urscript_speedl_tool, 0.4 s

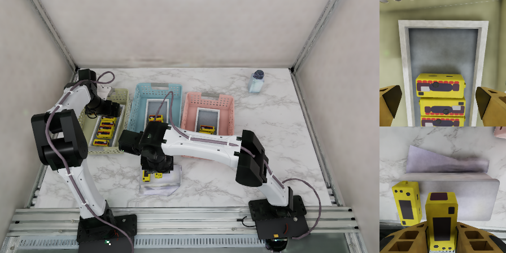R -99 743 261, -6 100 1, 100 6 5, 25. L -350 801 538, 1 96 28, 100 2 -8, 78. Camera 856, 1 86 51, 100 -1 0

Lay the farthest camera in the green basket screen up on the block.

speedl(in_tool([-0.007, 0.011, 0.064, -0.17, -0.08, 0.00]), a=5) # right
rq_move(208) # right
speedl(in_tool([-0.020, -0.003, 0.041, -0.02, -0.11, 0.00]), a=5) # left
rq_move(45) # left
